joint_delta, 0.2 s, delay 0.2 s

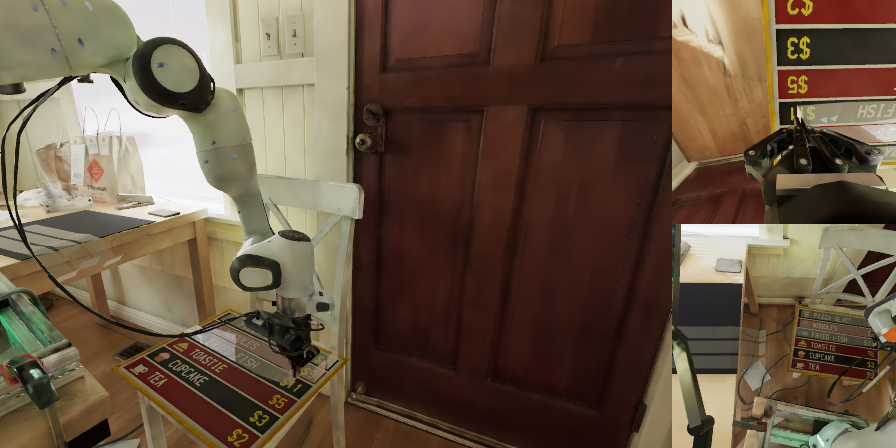R joints -14 77 -7 -95 38 170 -53, 470 -228 -246, -3 2 -100, -2 100 2, 2. Camera -20 -708 325, 77 57 -29, 59 -81 -1

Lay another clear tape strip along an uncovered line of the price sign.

R494524487529490493492498
